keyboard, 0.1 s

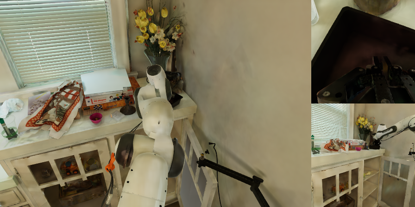R 67 684 1022, 21 82 53, 92 2 -40, 12. Camera 718, 0 58 82, 100 0 0

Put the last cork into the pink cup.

> a4 r15 s6 e3 j1 x12
